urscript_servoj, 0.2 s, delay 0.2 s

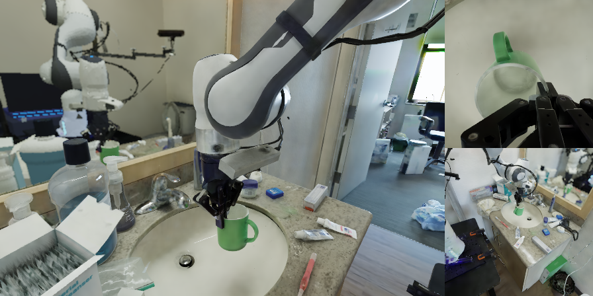R joints 1 23 13 -118 -7 135 17, 548 141 82, -12 -1 -99, -1 100 0, 5. Camera 239 441 409, 68 -65 -33, -68 -73 4
servoj([0.0211, 0.4042, 0.2263, -2.0509, -0.1218, 2.3486, 0.2921])
rq_move(240)

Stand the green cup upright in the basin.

servoj([0.0798, 0.5956, 0.1965, -1.9281, -0.1903, 2.4050, 0.3718])
rq_move(254)
